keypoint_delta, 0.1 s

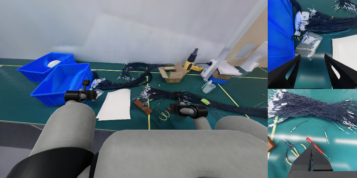R 288 550 341, 1 81 59, 100 -1 0, 0. L -336 526 443, 1 74 67, 100 1 -3, 71. Base. Camera 601, 0 72 69, 100 0 0

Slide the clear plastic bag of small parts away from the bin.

R500500500 L500500500504500500495500500 B510501497
